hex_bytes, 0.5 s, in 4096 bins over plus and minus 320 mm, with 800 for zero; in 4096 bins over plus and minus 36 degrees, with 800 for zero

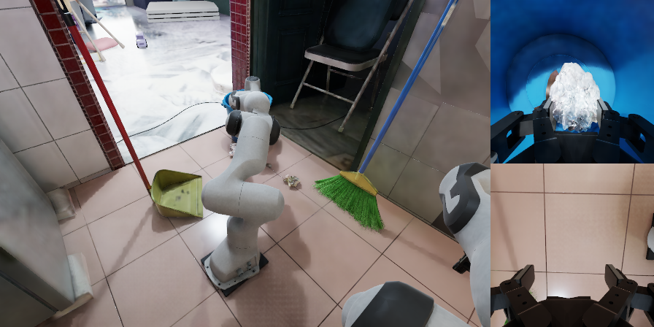R 567 595 317, 3 100 1, -76 3 -64, 85. L 39 823 1333, 0 98 18, 99 -2 13, 48. Camera 917, 0 65 76, 100 0 0

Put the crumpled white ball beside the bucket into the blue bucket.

8008008008008008000037FF8017FA80080080025D
